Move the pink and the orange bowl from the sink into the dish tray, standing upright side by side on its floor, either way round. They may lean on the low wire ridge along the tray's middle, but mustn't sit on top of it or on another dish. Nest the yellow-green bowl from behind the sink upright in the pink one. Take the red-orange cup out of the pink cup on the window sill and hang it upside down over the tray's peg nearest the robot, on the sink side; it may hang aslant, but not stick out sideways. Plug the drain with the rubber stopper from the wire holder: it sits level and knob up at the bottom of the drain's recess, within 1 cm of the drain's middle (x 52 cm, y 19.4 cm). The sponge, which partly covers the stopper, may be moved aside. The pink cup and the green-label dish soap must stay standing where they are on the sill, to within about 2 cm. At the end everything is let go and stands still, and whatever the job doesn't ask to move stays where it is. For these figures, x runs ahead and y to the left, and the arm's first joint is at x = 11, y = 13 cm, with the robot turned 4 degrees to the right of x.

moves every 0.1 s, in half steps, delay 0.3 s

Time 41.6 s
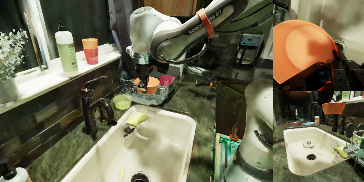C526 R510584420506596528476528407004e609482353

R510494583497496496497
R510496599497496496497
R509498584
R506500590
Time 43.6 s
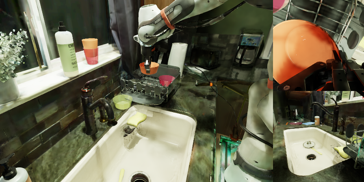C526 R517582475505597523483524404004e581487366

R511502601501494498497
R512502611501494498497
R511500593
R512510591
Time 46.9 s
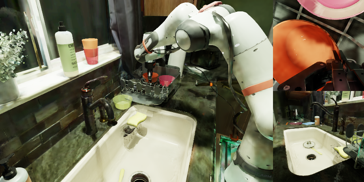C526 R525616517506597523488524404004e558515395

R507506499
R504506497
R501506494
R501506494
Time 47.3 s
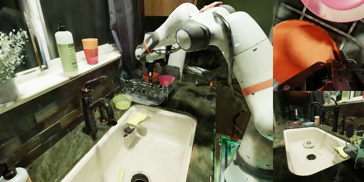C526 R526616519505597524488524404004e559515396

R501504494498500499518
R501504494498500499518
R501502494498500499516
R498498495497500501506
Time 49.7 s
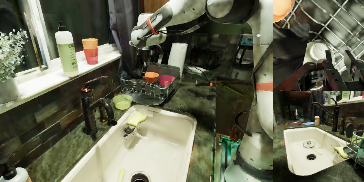C526 R507591484497598521518521404027e571493373

R471480432506494501500
R466484425506492501500
R475482441506494501500
R474492438505494503505
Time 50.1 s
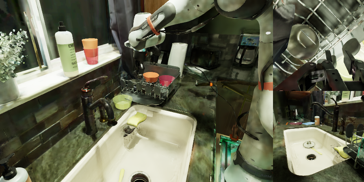C526 R501591473495598521524522405027e574490369

R476502439505492503505
R472512435505490503500
R478506447506494501500
R482516454506494501500
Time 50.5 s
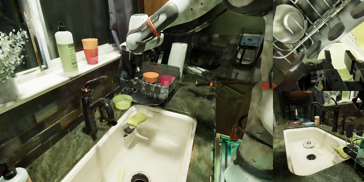C526 R495593463493598521531522407032e575489367

R486520463506496501500
R488522468505496503500
R489520474505496503500
R490514481
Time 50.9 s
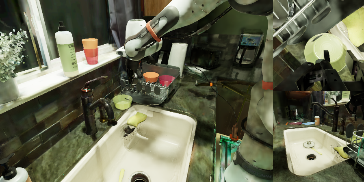C526 R491599455491598520536522409032e575489365

R491508488504498500500
R490506493
R490502497506498501500
R490502501506498501500
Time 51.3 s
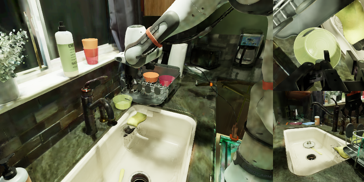C526 R490604450490598520539522410032e574489365

R490502501
R492502502
R490502501504498500500
R493496505
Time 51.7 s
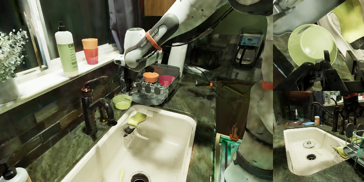C526 R489606448490597520540522411032e574489365

R493492508
R494488511
R493486512
R493486512
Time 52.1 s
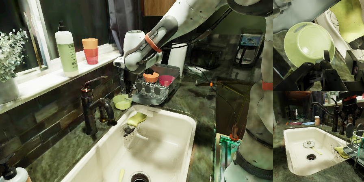C526 R489608447490598520541522411032e573489365

R496486512
R499488511
R500490509
R500492504
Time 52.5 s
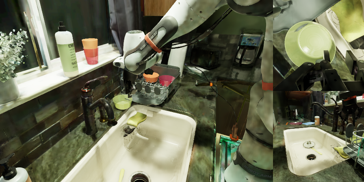C526 R488608448489597521541523412032e573489365

R501496503
hold
hold
hold
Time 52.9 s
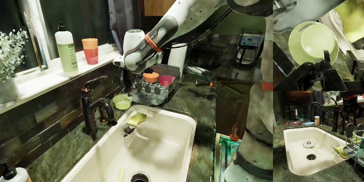C526 R488606449489597522542524412032e573489364

hold
hold
hold
hold
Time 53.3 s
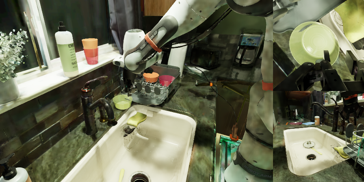C526 R488606449489597522541525412032e573489364

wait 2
R496518491
R488536484
R482566483
R477592488
R478582495
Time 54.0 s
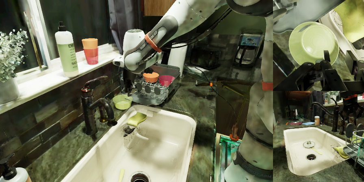C526 R488607448490597522541524412032e571490365

R482582504
R483574511
R482564516
R483560518
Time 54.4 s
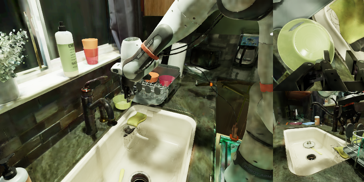C526 R486619446492597522542523412032e566493366

R483548518
R483538518
R484526516
R486516513
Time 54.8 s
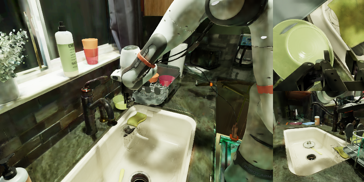C526 R486626447492597522541523412032e562496368

R487506511498498504469
R488502509497498505469
R491502509498498504473
R493502505498498504484
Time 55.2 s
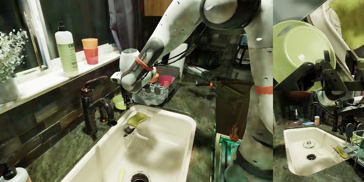C526 R485627448492597523540524412022e560497368

R495504504498498504494
R495504504
R495482504
R495462504
